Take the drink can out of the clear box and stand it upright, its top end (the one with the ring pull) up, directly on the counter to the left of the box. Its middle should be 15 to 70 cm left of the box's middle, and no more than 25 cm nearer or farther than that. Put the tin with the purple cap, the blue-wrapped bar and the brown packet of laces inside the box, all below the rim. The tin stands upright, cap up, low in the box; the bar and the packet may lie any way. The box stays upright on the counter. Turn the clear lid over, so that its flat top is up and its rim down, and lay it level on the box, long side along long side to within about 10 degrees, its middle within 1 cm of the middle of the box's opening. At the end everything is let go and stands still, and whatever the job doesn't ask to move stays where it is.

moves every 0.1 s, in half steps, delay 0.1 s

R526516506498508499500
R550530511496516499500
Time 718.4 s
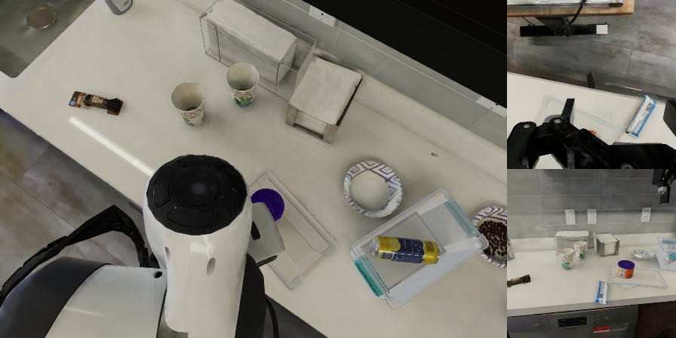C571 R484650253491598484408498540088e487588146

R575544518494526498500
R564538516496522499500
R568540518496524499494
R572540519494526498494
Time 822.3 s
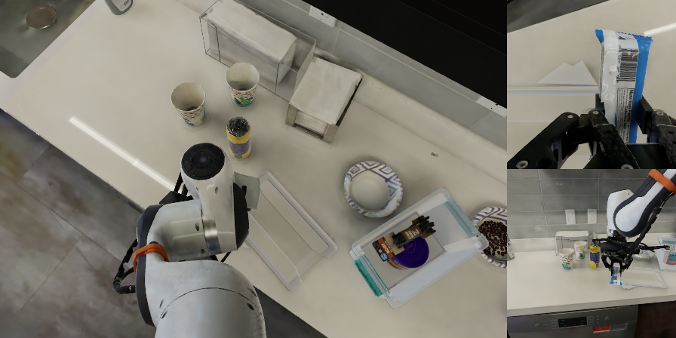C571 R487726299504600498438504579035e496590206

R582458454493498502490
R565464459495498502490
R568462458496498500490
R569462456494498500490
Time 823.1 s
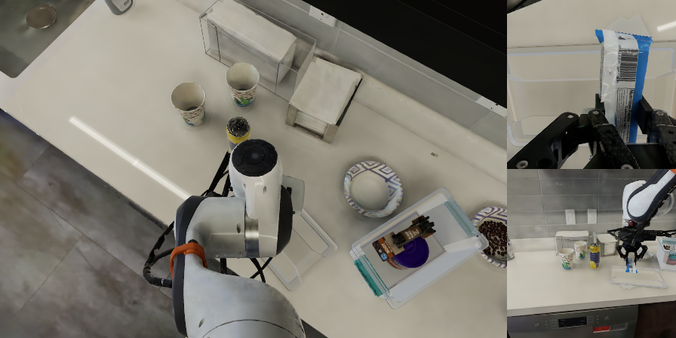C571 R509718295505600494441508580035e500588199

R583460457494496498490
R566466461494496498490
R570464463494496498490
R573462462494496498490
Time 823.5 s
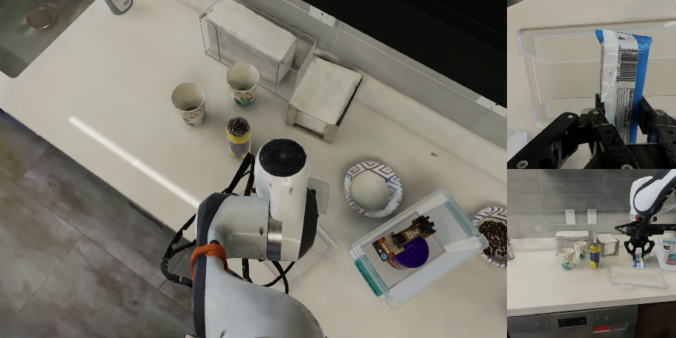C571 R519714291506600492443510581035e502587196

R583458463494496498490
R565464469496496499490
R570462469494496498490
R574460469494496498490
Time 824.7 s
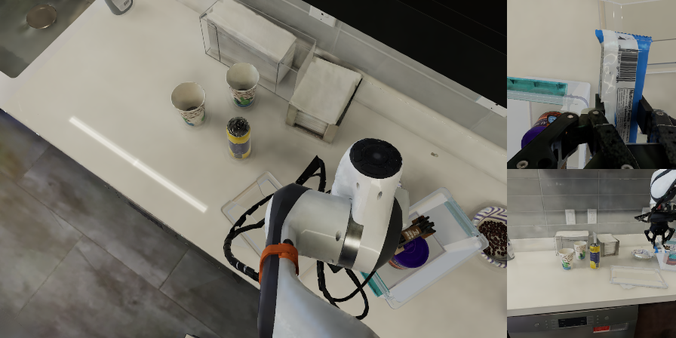C571 R552704284509599488446515583036e507586191

R586476471493496497490
R569482477494496500490
R573486477494496500490
R578490476492496499490
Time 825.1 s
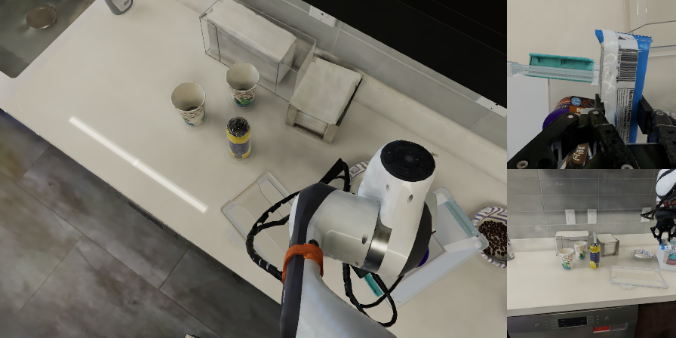C571 R563701281510599487448517583036e508586192

R591490475490496498490
R572492481492496499490
R576494480492496499490
R579496479492496499490
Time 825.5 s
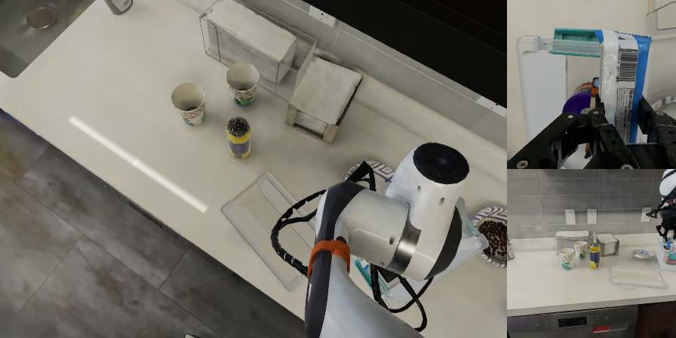C571 R574700279511598485449519584036e511587194

R586498477492496499490
R572498481492496499490
R565500482491496501490
R555500485493496502490
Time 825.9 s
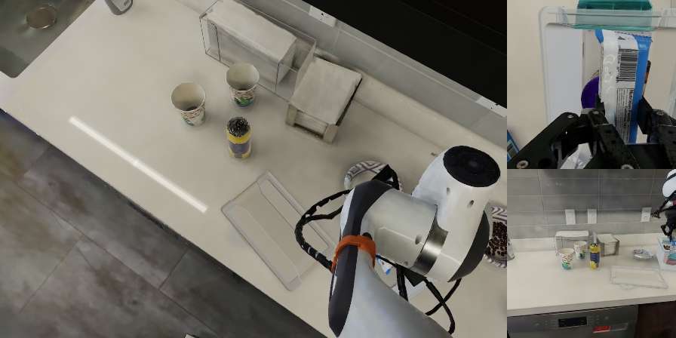C571 R585701276512598483450521584036e513589197

R551500485493496502490
R544500485493496502490
R537498487493496502490
R530498488495496502490
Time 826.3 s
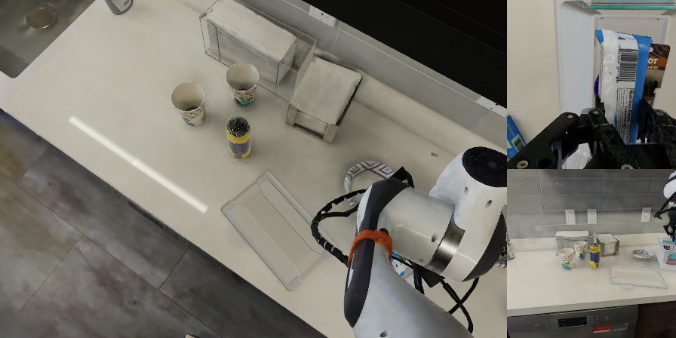C571 R591701275513597481451523584036e515590200

R526496489495496502490
R524496488495496502490
R524496488495494502490
R524498488495494502490
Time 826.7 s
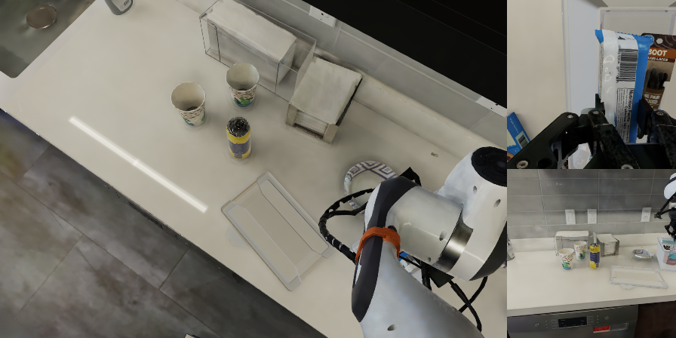C571 R594702275513597481451523584036e516591201

R520498488495494502490
R513498488497496503490
R508496490497496503490
R505494491497494503490
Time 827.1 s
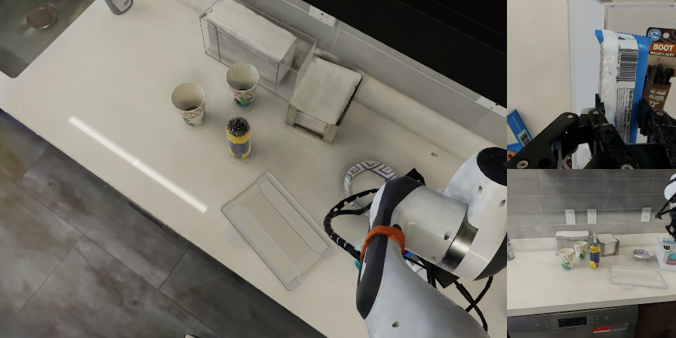C571 R596702274513597480451524584036e517591202

R505494491497494503490
R504494491497494503490
R504496491
R502498494
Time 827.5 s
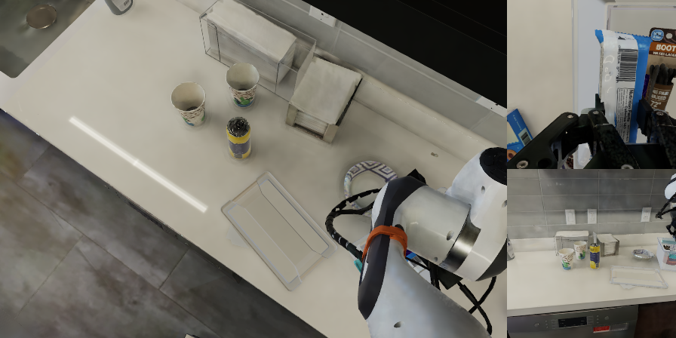C571 R597701273513597480450524583036e517591202

hold
hold
hold
hold
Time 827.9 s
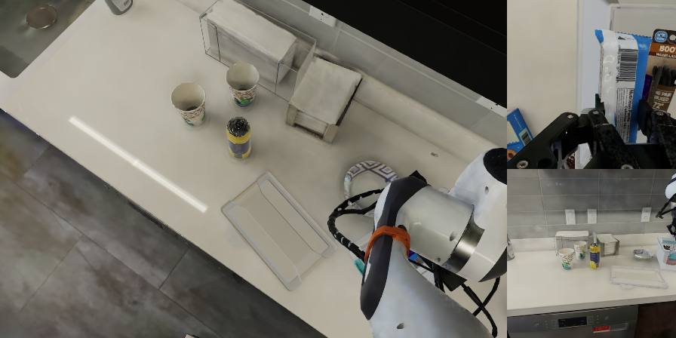C571 R597701273513597479449524582036e517591202

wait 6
R502526501501504498490
R504552501501508498490
R503576503501508498490
R502592505503506499490
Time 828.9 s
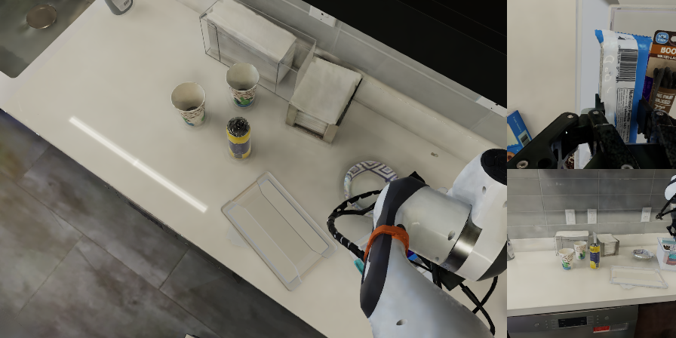C571 R597705273512597478450525583036e518592204

R500588504
R498578506505504498490
R496556505507504498490
R494540504507504498490
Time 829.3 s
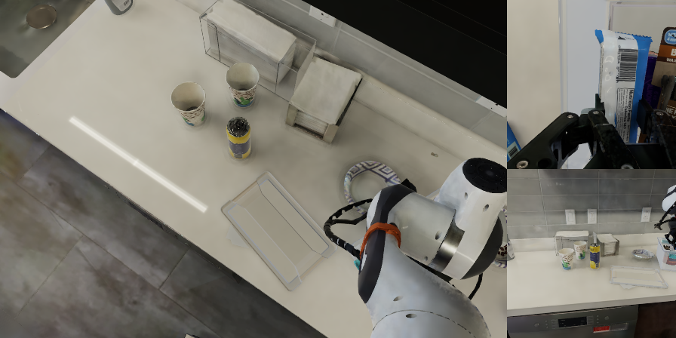C571 R598717273513596477450527582036e521595208

R492522503507504498490
R492512503506506500490
R492508503506506500490
R492506503506506500490
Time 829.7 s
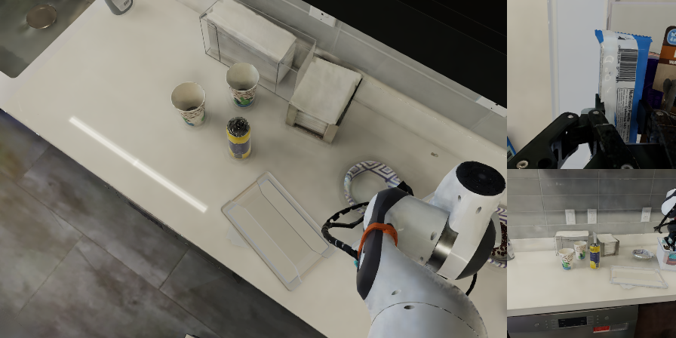C571 R598719273513596477450527582035e521596210

R492506503506504500514
R492506503506504500513
R492506503506504500513
R494504500504504500507
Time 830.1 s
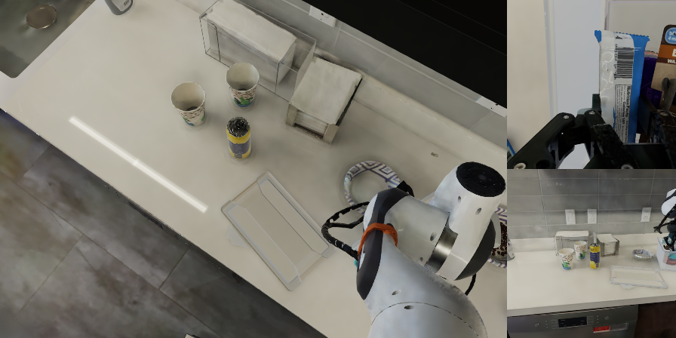C571 R598720274513597478451525583048e521596210

R494502498
R494498498
R496496499
R496494499
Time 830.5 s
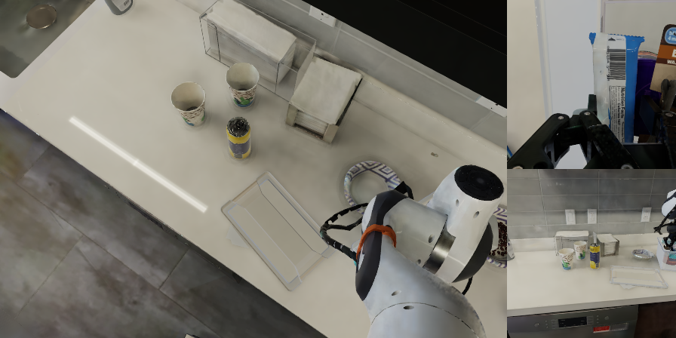C571 R597721274513597479452525584048e521596209

R498494499
R498496499
hold
R492456505
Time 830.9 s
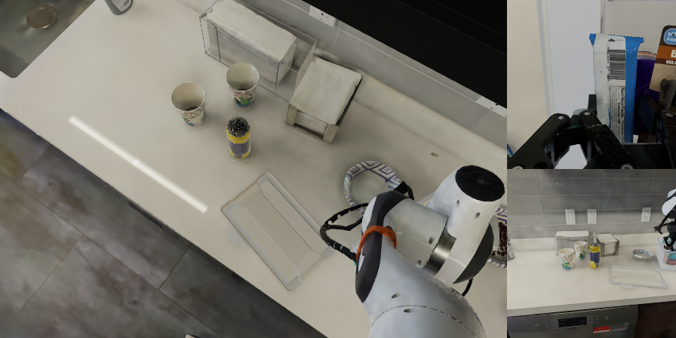C571 R597720274513597479452524584048e521595208

R487410512500502500500
R460392525502518501500
R437388536504532500500
R420416542504542500492
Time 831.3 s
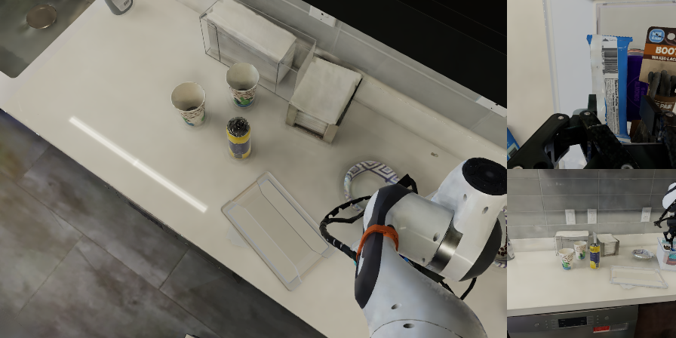C571 R593708277512598482458522588048e518593204

R413446543504546500492
R436474531502534501495
R437486529502536501500
R435488531502542501500
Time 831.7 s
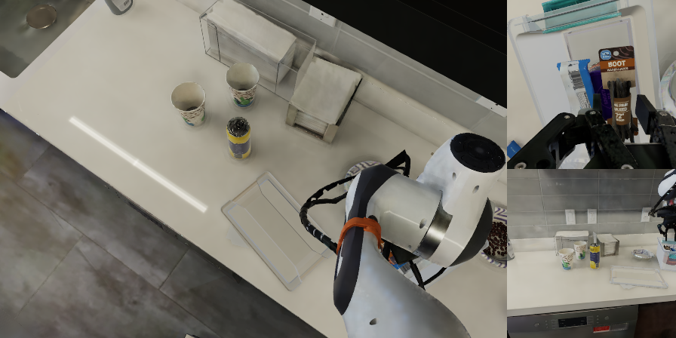C571 R581701283509598484476518595040e514590201

R448490523499534502500
R439492526502536501494
R433496530504542501494
R422504534504548500493
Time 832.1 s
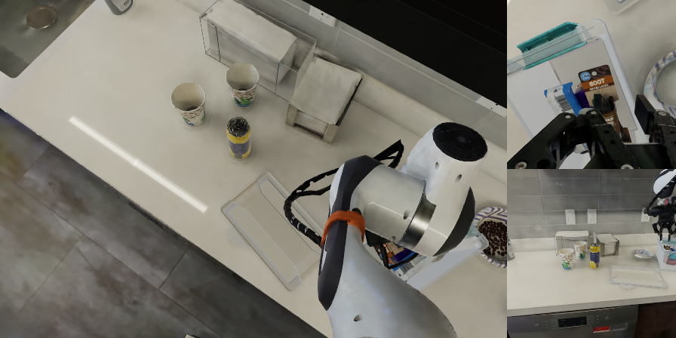C571 R573700288506599486495514599034e512590201

R415514536504550500500
R415528536506552500500
R419538537507552498500
R426550536509552499500
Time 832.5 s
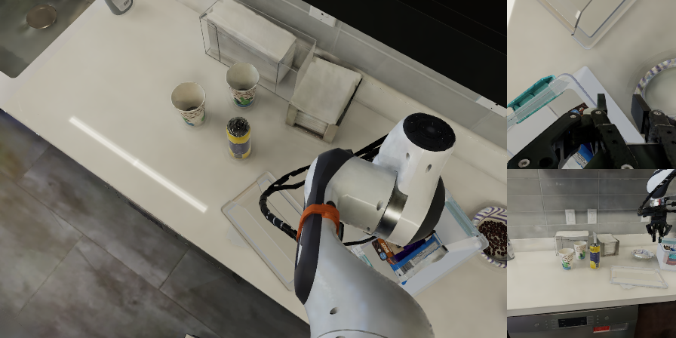C571 R559703294502599488521511597032e510590201

R432558536509552499500
R453548527506538500500
R457554528504538500494
R454560531505540498494
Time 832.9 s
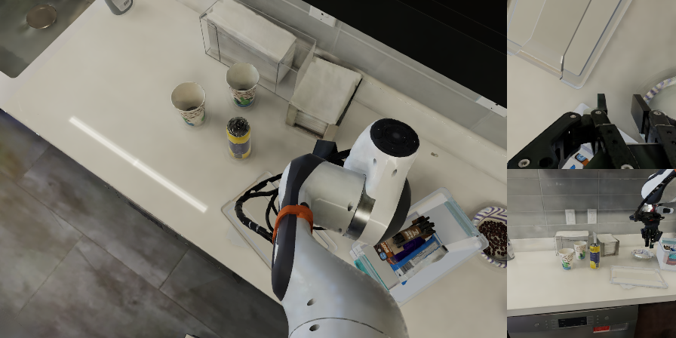C571 R550708297500600492540507591031e509590202

R463552529505532498500
R454560531504534500500
R450562534504540500500
R461552530504534500500
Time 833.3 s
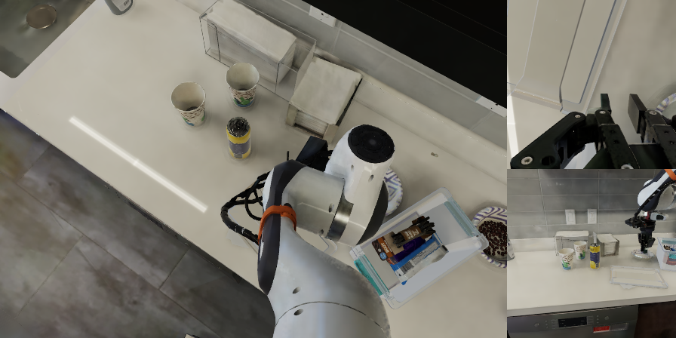C571 R544715300500600495556504583025e508591205

R457560533504534500500
R457566533505534498500
R462560531504530500500
R474564522503522499500
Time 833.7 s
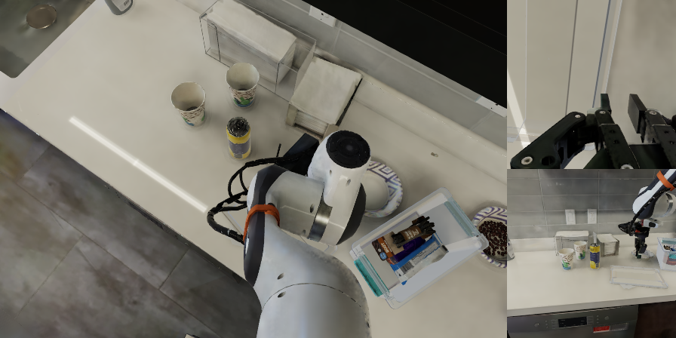C571 R536723304500600499571501570025e507593209

R485562518500514500500
R495560513500510500500
R499550513
R500544511
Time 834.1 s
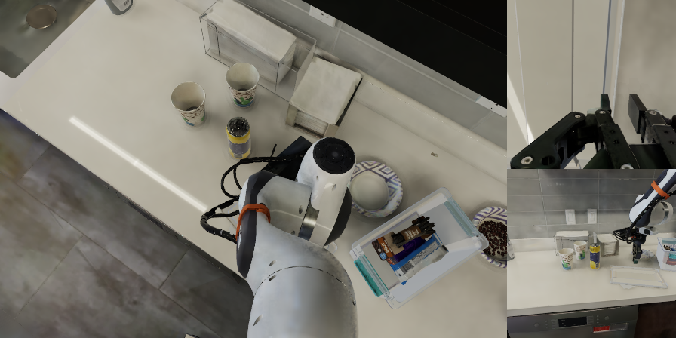C571 R534730305499600500575501566025e506595213

R500538511
R500536511
R500534511
R501534509
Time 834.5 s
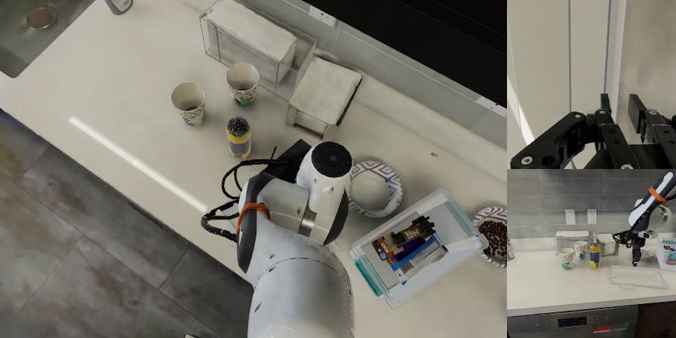C571 R534734305499600500576500565025e507597216

R501534509
R501532509
R501526509
R501520509
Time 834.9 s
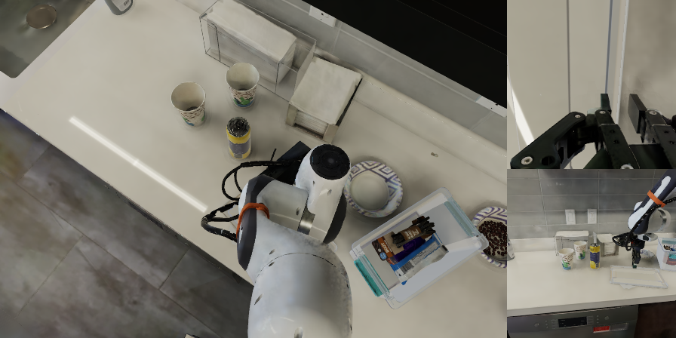C571 R533737305499600500576500565025e507598217

R501516509
R503514510
R503512510
R503510510
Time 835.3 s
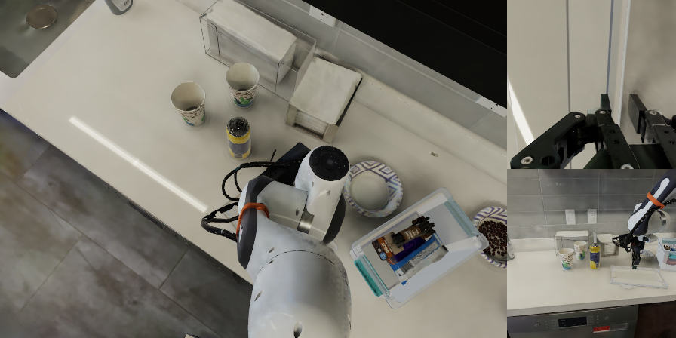C571 R533738305499600500576501565025e507598218

R503504510
R501502509
R500502504
hold
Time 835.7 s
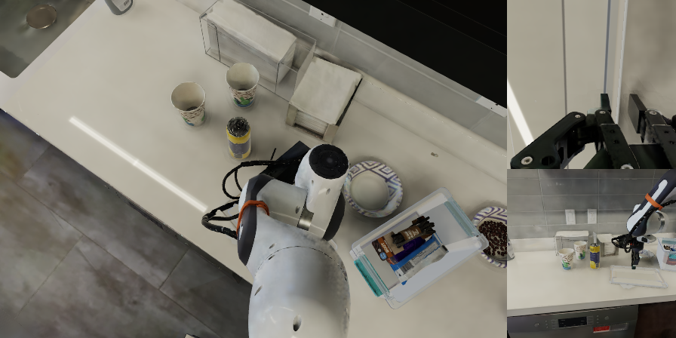C571 R534739307499600500576500565025e507599219

hold
R501502496
R502502494
R502502494
R502502494
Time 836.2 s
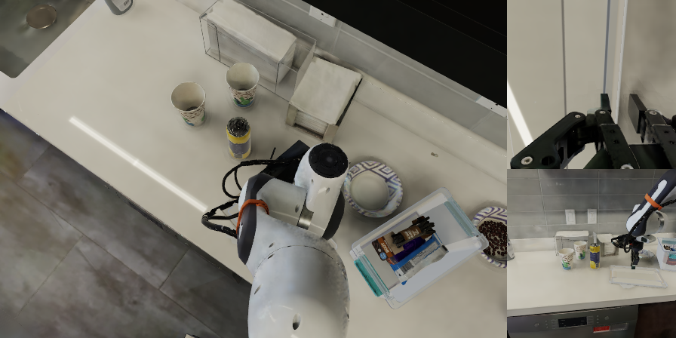C571 R533739307499600500576500565025e507599220

R502502494
R502500494
R502500494
R501500496
R500500496
R500500496
R500500496498500499474
R500500496498500499474
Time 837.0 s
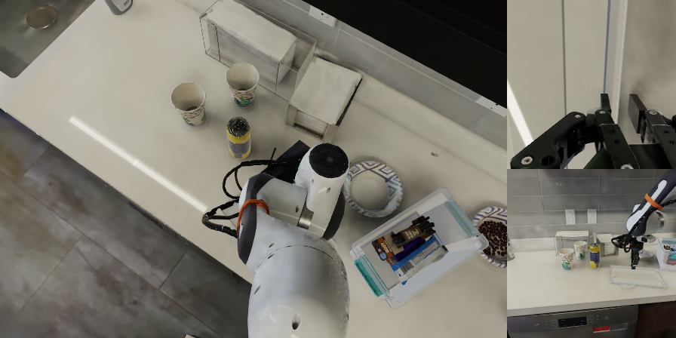C571 R534739307499600500576501565022e507599220

R499502497500500500478
R501502498501500498488
hold
hold
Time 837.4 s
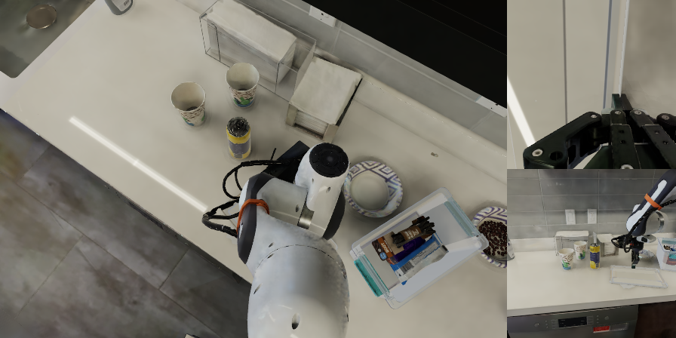C571 R534739307499600499576501565003e507599220

hold
hold
hold
hold
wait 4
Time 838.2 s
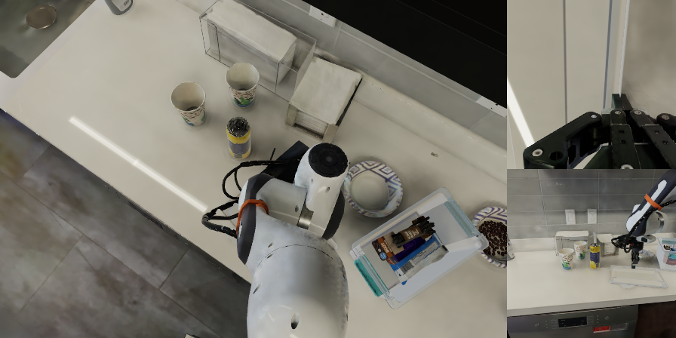C571 R534739307500600500575500566002e506599219

hold
R498468499500500500497
R496436499500498500497
R487396501500486500497
R476360501499474502497
R465336502499462502497
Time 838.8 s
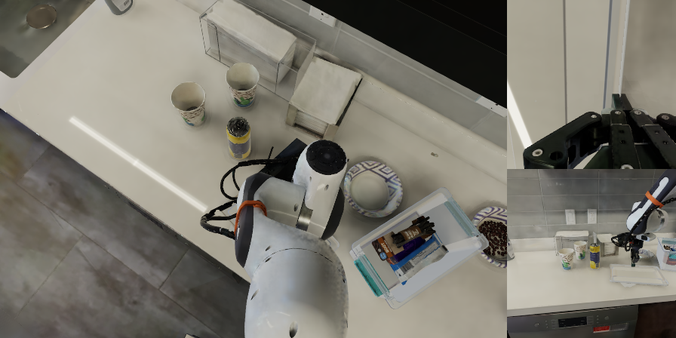C571 R533732307501600500571499570002e506596215

R459328501499452504497
R464336499499448504497
R468346499499446504497
R491368495499444502497
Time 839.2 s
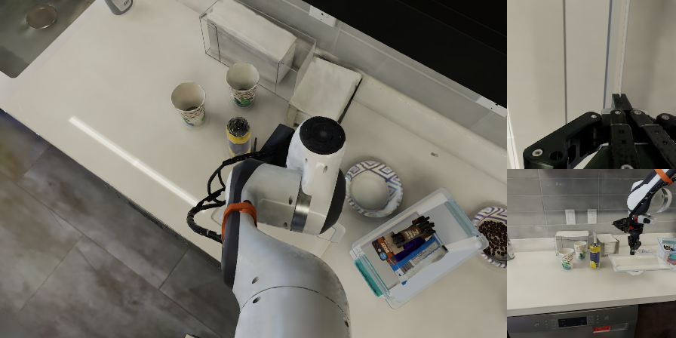C571 R527711308501600500553499585002e504590205

R508386490499444502497
R535410486497444501497
R557426481497444501497
R581446478497446501497
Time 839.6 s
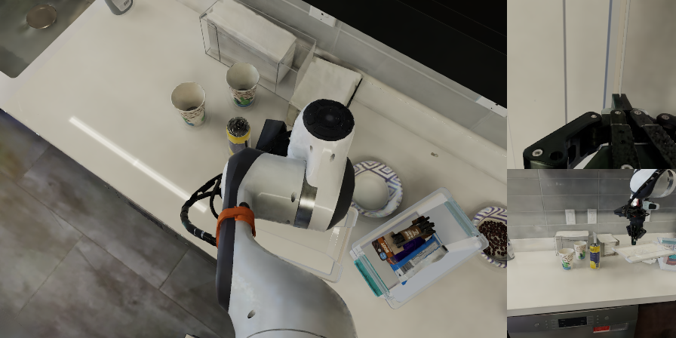C571 R529699307501600501527499596002e504588199

R594462474497450503497
R584470477497458503497
R583476479497462503497
R582480482499462504497
